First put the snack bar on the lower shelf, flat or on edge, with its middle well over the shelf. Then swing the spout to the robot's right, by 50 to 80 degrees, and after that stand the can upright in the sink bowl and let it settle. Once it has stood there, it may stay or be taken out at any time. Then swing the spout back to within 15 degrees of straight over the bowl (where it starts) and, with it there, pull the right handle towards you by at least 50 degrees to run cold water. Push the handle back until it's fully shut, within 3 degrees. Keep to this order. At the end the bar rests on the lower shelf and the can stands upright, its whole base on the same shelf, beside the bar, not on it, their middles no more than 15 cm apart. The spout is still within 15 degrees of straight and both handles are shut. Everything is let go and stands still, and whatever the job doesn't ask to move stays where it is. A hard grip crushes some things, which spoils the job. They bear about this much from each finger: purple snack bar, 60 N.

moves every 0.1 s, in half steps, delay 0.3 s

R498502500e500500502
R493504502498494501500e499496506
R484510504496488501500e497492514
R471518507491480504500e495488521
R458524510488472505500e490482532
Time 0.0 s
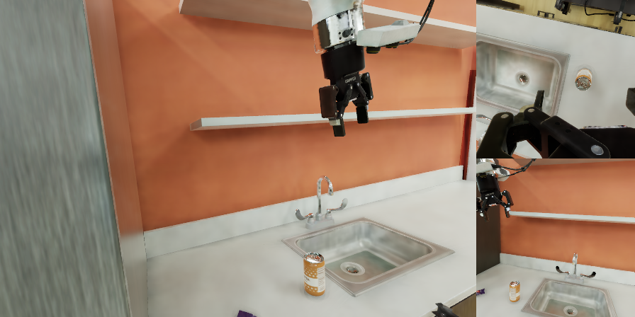C507 R560506374521597514421525445087e612445264

R447532513483464508500e487476542
R438538515481456510500e483474551
R430542517479450511500e480470561
R421546519478446513500e476468568
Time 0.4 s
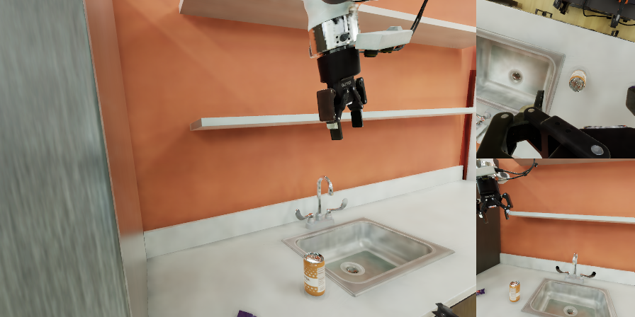C507 R557508374519597512426522437087e611443266

R414548519478442515500e474468576
R410554520476440514500e468468583
R406558519475436516500e464468590
R404564519475434518500e459470595
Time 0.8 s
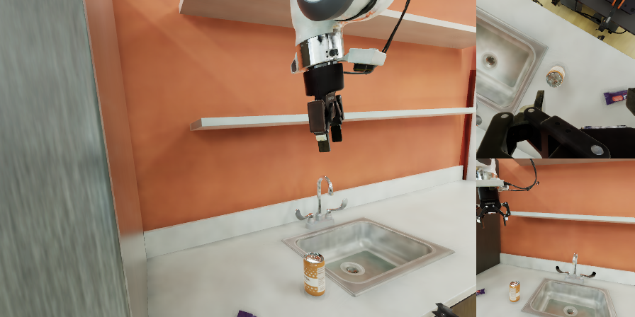C507 R548515375513599506443513419087e608440273

R400568518476432521500e454474598
R400574518478432523500e451478601
R401578516479430524500e447484602
R401582514479430526500e443488603
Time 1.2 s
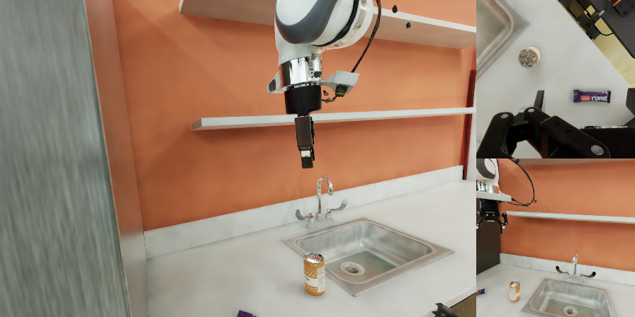C507 R536525376506600497471499404087e604436284

R404586512481432526500e439494602
R406590513483434527500e435500601
R410592512487436528500e431506598
R415596511489438528500e430512596
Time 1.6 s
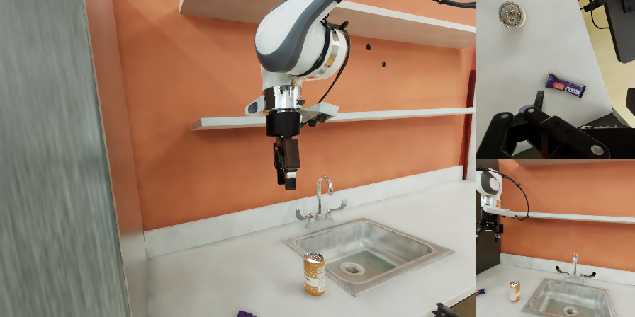C507 R523537376498599487507487401087e597433297

R421598509489440526500e429518591
R428600508491442527500e428522587
R432600507494444525500e429526583
R438600507495448526500e429530577
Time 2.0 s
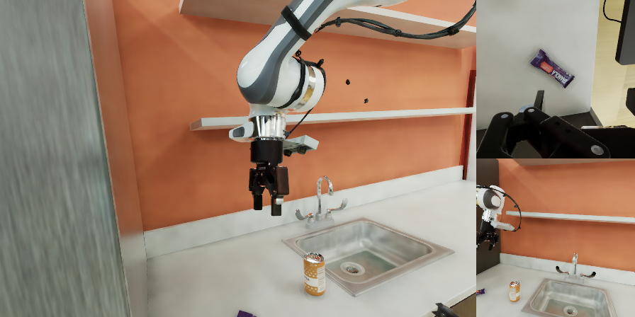C507 R511552376492597478540482410087e588434310

R445600504498450524500e433534569
R451598504500454523500e434536564
R458594504501456521500e438538558
R464588503501460521500e441538551
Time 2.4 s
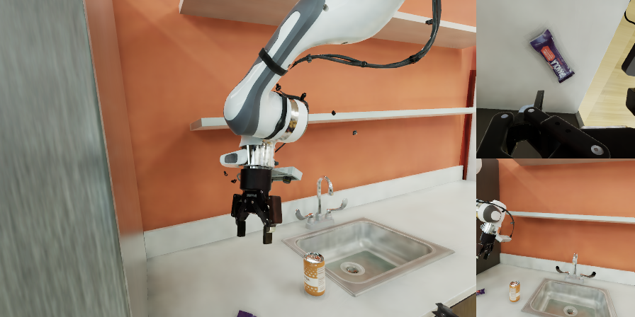C507 R503567375488595470565485426087e578437321

R468582504501464519500e445536546
R474574506504468517500e451536539
R478568507504472516500e457532532
R482558508505476514500e462530527
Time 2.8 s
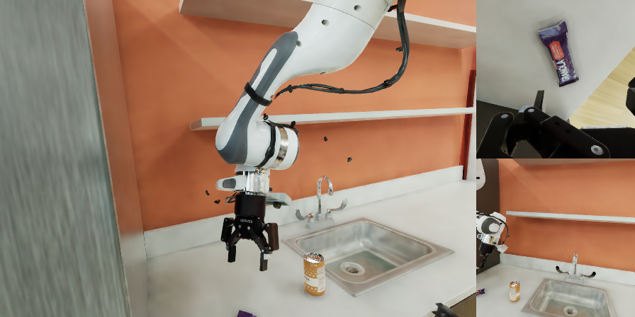C507 R499582373487593467581491442087e570442329

R483546508503480511500e468526521
R485534509504484509500e473520516
R487522509504490507500e481514510
R487512511503494505500e488508505
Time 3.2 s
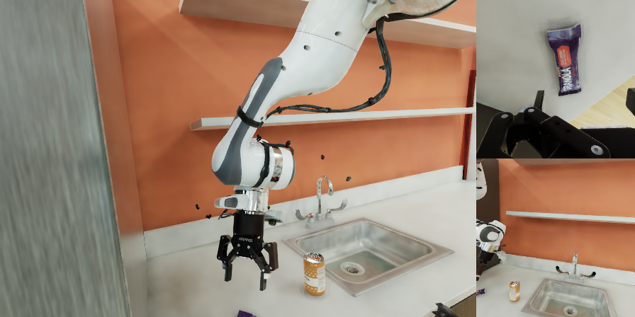C507 R497592372486593465588496454087e564447334

R489504512503496505500
R489500512503498505500
R491498510503498505500
R491498510
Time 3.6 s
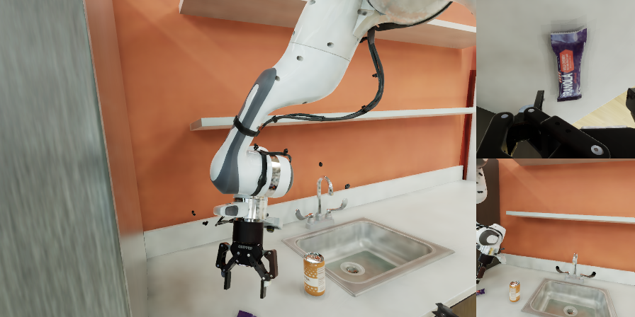C507 R497596371487593465591497458087e561449336

R494498509
R494500509
R497500505
hold
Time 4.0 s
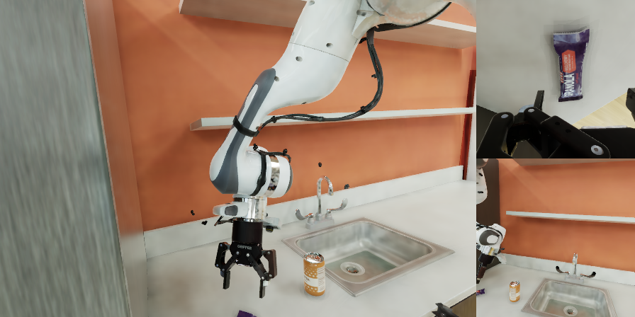C507 R496596372486593465591498459087e561449336

hold
hold
hold
R496518491500498500482
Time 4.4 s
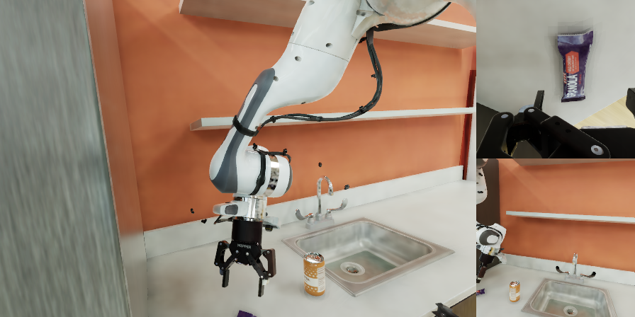C507 R495596373485593466591500459087e561449336

R492536483500496500482
R489558472500494500485
R488566468500494500495
R485564469500494500500
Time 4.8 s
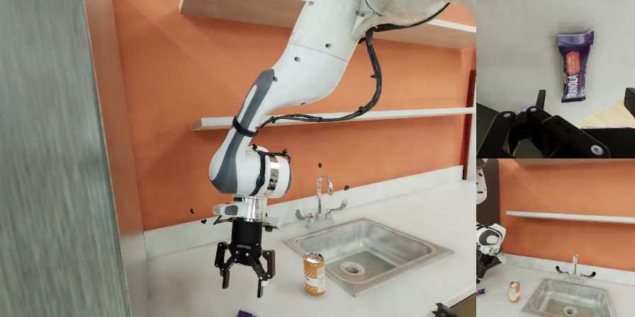C507 R495596373485593466591500459079e560449336

R488554476
R486542482
R487532486
R488524489
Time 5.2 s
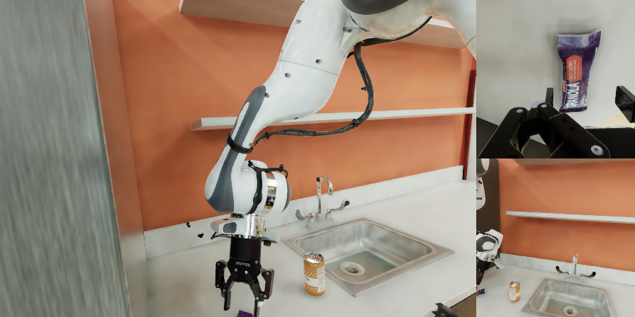C507 R494606368486593466593500462069e556453339

R490516491
R490514491
R490514491
R490514489
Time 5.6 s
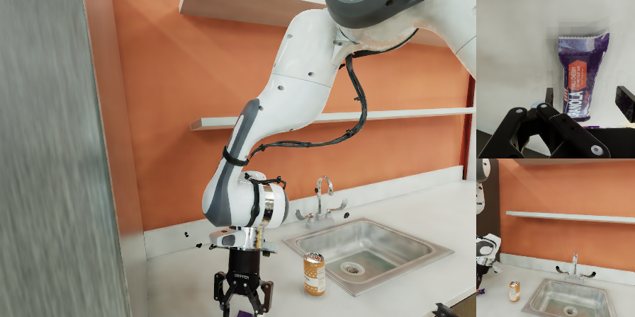C507 R493611367487593466593499463069e553456341

R490516489
R492512490
R492506492
R493502494
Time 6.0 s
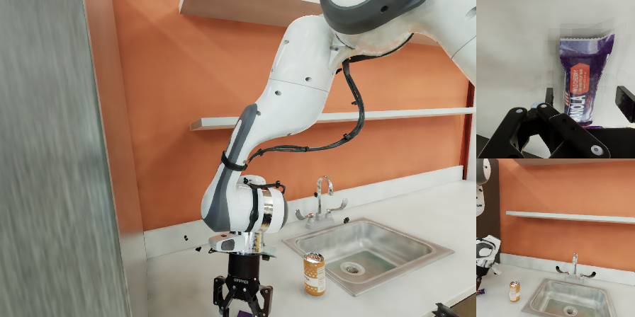C507 R493613366487593466593500463069e551458341

R493498496
R493498496
R493498494
R495498495
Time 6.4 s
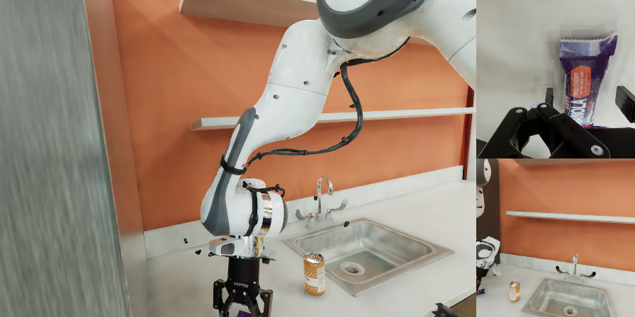C507 R493615365487593466593499463069e551459342

R499498498
hold
hold
hold
hold
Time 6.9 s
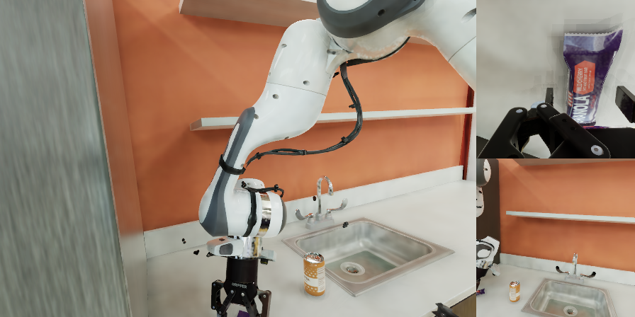C507 R492615365486593466593500463069e551459342

hold
hold
hold
R500500498498498500460
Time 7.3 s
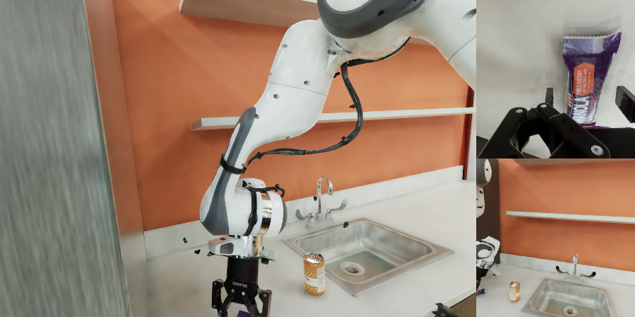C507 R492615365486593466593500462069e551459342

R500500498498498500460
R502500499498498500460
R502500499498498500460
R500500498498498500460
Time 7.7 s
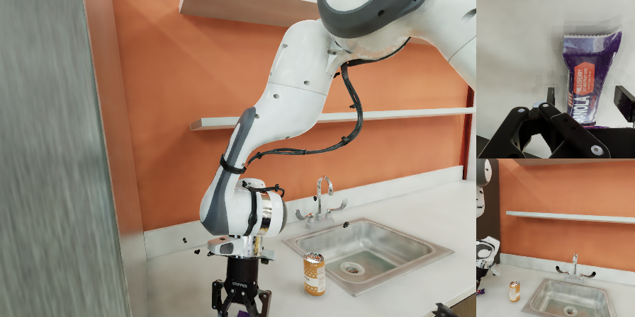C507 R492615365486593465593500462062e551459342

R500498498498500500460
R500500498500500498469
R502500499500500498469
R502500499500500498469
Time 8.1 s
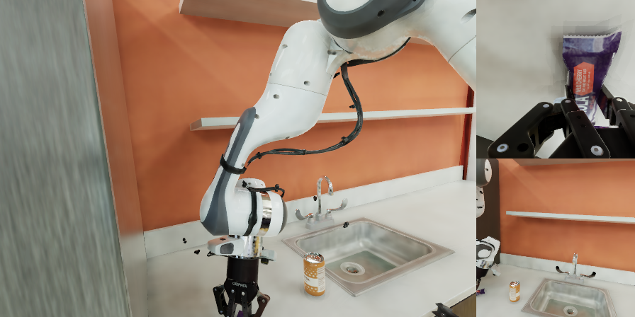C507 R492615365486593465593500463031e551459342

hold
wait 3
R500472500
R502446500
R505404503500508500490
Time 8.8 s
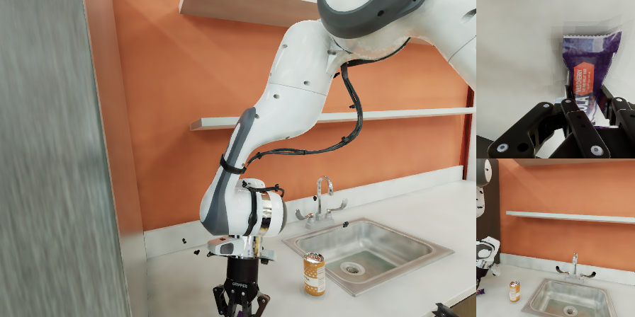C507 R492615365486593465593500463030e551459342

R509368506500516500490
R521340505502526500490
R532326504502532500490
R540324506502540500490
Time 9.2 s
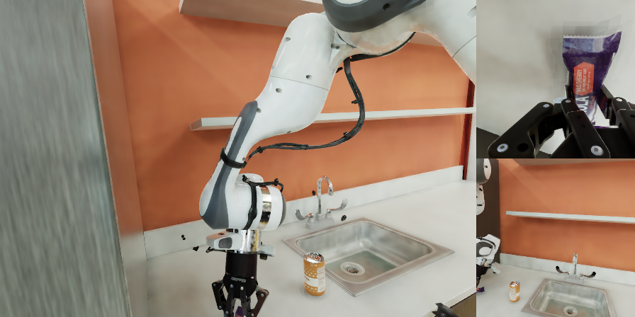C507 R491610365486592464593499462031e554456340

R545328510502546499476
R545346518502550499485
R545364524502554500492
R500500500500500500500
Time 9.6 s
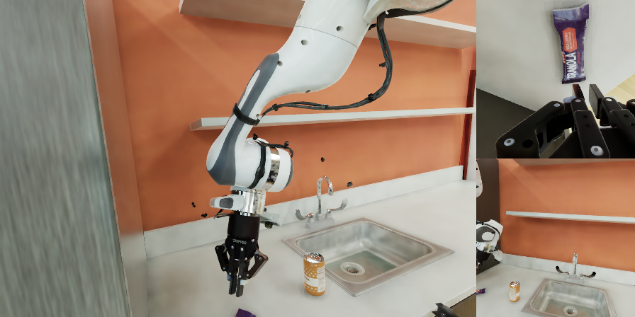C507 R493587369480592467585500448011e565445330

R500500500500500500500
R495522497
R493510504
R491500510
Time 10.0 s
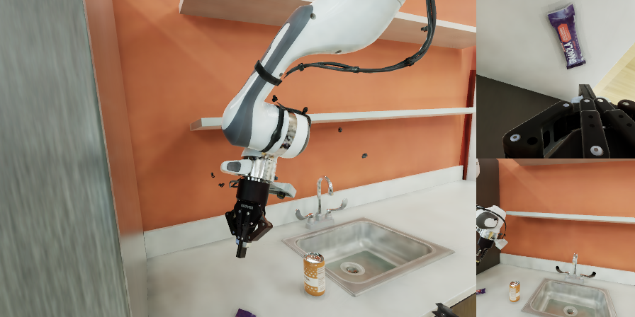C507 R496571372475592471576500435000e576438321

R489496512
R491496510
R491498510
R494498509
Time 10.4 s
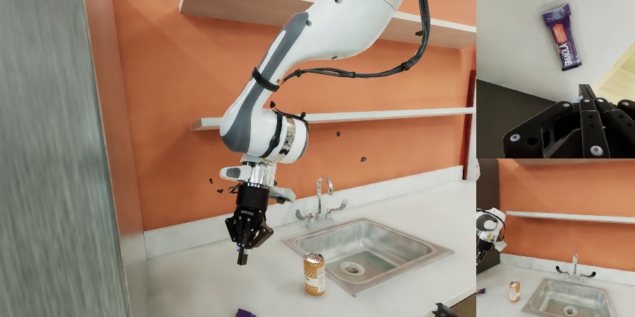C507 R497574371476592470576498436000e575438323

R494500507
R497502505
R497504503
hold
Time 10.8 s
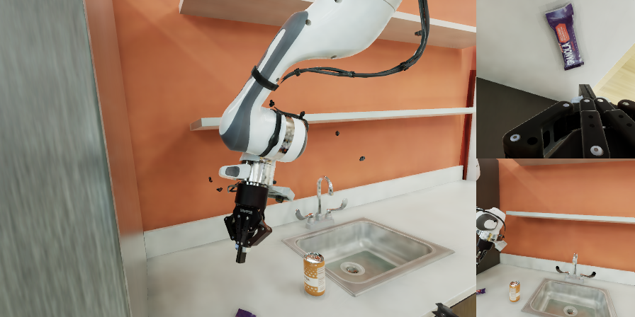C507 R496573372476592470576499436000e575438323

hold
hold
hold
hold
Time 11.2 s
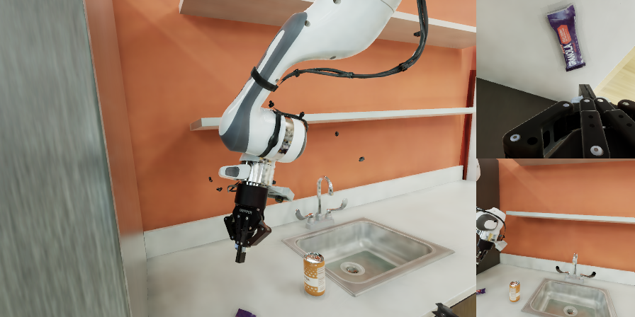C507 R496573372476593471576500435000e574439323

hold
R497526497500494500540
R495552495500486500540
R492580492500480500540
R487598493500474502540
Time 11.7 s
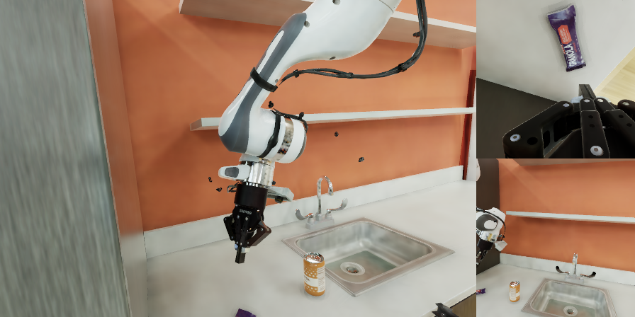C507 R496574372476593471576500435001e573439323

R485590494500476502540
R483590494499474504540
R481590495499472504533
R481578495499476506524
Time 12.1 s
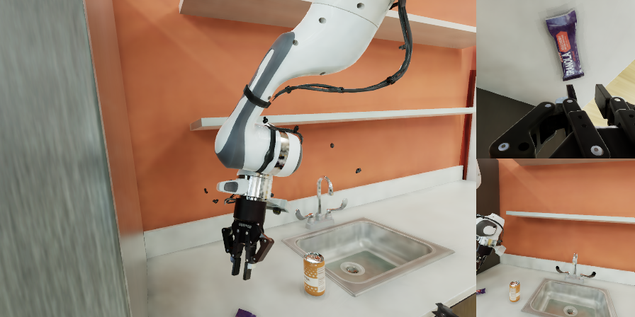C507 R496583371480593470581499441032e568442327

R479580493499478506516
R480578491499480506507
R482568491499482506500
R483558487499486506500
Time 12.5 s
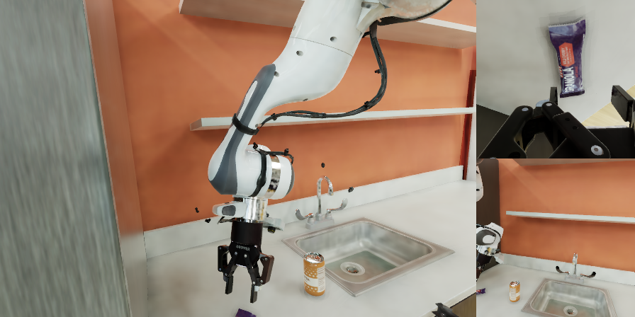C507 R494596370484593468587498451065e560448334

R485548488499492506500
R485538486499494506500
R486530488499494506500
R488522489499496506500
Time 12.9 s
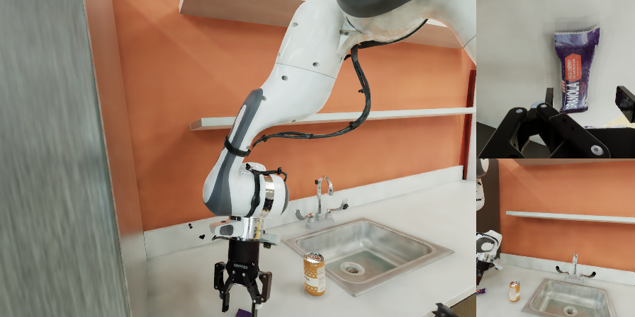C507 R493607369486593467590498456069e554454339

R490518491499496506500
R490518491499496506500
R490516489499496506500
R490518489499496506500
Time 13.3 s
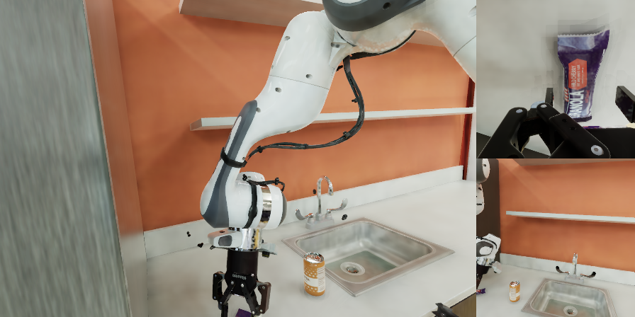C507 R492612367486593467590498457069e552457341

R490514489497496503500
R492510492497496503500
R493504494499496506500
R493500494499496506500
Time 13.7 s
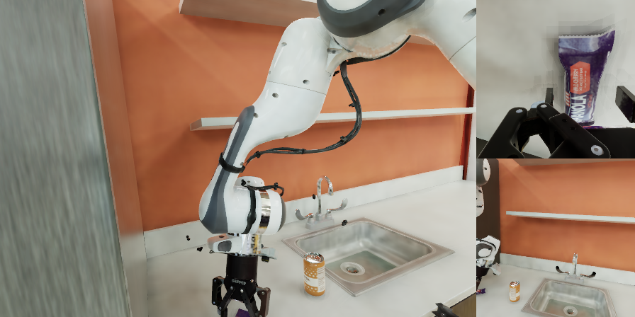C507 R492614366486593467590498457069e550459341

R495498495499496506500
R495498495499496506500
R497498497
hold
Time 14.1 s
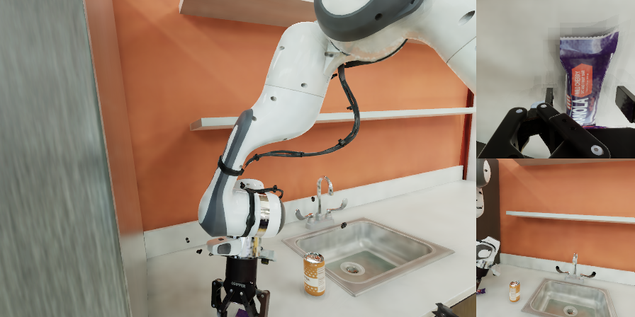C507 R491615366486593466590498457069e550460342

hold
hold
hold
hold
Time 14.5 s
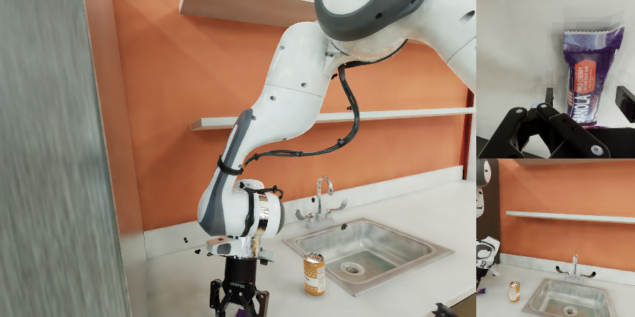C507 R490615366485593466591500459069e550460342

hold
hold
hold
hold
